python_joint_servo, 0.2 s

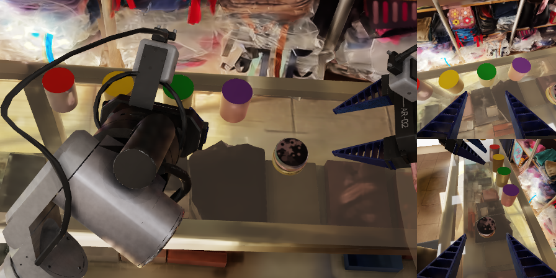R joints -46 -66 32 -117 -101 55 -123, 368 -44 106, 15 80 -58, 98 -18 0, 66. L joints -15 41 -1 -148 32 89 61, 407 189 107, 77 -22 -60, -27 -96 0, 63. Camera -1 203 738, 49 -9 -87, -5 -100 8
right.servo_j([-0.801, -1.145, 0.553, -2.043, -1.755, 0.960, -2.145])
right.gripper.move(0.066)
left.servo_j([-0.255, 0.717, -0.017, -2.590, 0.553, 1.557, 1.073])
left.gripper.move(0.063)

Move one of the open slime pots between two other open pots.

finish()
